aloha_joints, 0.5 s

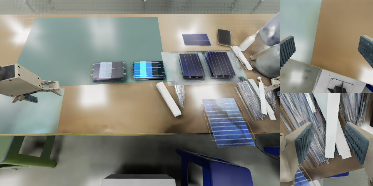R joints 57 59 84 45 -3 59 -11, 641 -593 78, 1 0 -100, -32 -95 0, 40. L joints -82 65 37 -113 -111 64 -92, 580 337 134, 16 6 -98, 34 -94 0, 76. Base. Head 0 62. Camera 382 0 542, 47 0 -88, 0 -100 1
[-1.437, 1.142, 0.643, -1.965, -1.939, 1.116, -1.613, 1.00, 0.997, 1.035, 1.472, 0.784, -0.060, 1.028, -0.187, 0.53, 0.000, 0.000, 0.000, 0.000, 1.081]

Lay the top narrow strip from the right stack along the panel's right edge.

[-1.437, 1.142, 0.643, -1.965, -1.939, 1.116, -1.613, 1.00, 0.974, 1.030, 1.470, 0.742, -0.050, 1.062, -0.175, 0.52, 0.000, 0.000, 0.001, 0.000, 1.079]
